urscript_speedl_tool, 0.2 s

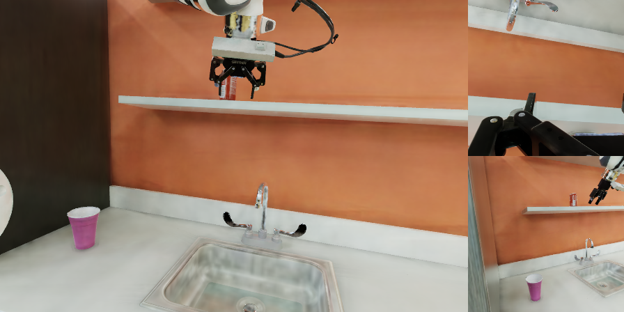R 1 -67 707, -3 82 57, -100 -3 0, 87. Camera 450, 1 15 99, 100 -6 0

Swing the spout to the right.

speedl(in_tool([0.074, -0.037, 0.078, -0.05, -0.11, -0.07]), a=5)
rq_move(0)
